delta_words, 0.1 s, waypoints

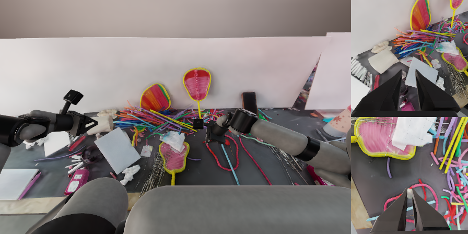R 149 522 353, -29 96 6, 17 -1 99, 10. L -333 388 354, 31 69 65, 91 -1 -42, 30. Base. Camera 592, 0 71 70, 100 0 0

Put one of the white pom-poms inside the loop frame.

R right 23 down 16 away 2 ccw 1 tipleft 1 close 5 L right 0 tipaway 0 open 1 B500500500
